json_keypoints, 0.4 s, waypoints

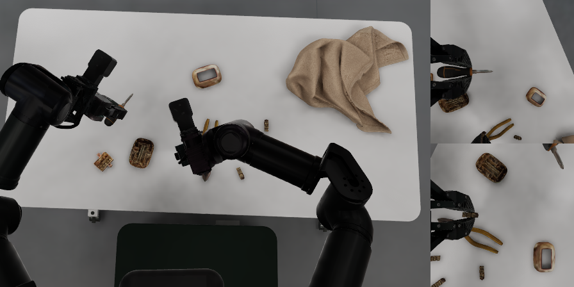R 409 6 50, 20 12 -97, 37 -93 -4, 11. L 510 200 95, 17 -27 -95, -58 -81 13, 18. Camera 180 -61 1291, 20 0 -98, 2 -100 0
{"right": {"points": [385.2, -8.1, 166.4, 403.2, 20.4, 50.2, 414.8, -8.7, 49.1]}, "left": {"points": [489.5, 232.7, 208.9, 499.3, 184.3, 97.9, 521.4, 215.1, 93.0]}}

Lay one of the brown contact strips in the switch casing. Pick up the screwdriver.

{"right": {"points": [376.6, 86.8, 168.3, 404.9, 108.9, 53.3, 406.5, 89.0, 51.7]}, "left": {"points": [429.6, 276.9, 246.2, 444.0, 232.1, 135.3, 453.6, 249.2, 131.5]}}
